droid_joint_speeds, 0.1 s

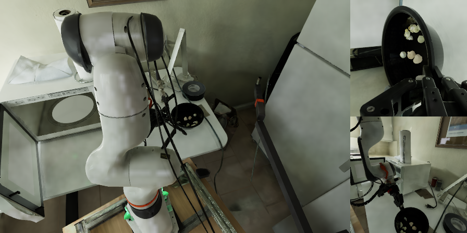R joints -31 15 12 -150 -91 119 72, 313 -297 98, -15 -84 -52, 9 51 -85, 8. Camera -275 27 862, 58 -34 -74, -51 -86 0

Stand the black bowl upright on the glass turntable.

[0.00, 0.01, 0.01, 0.02, 0.01, 0.00, -0.01, 1.00]
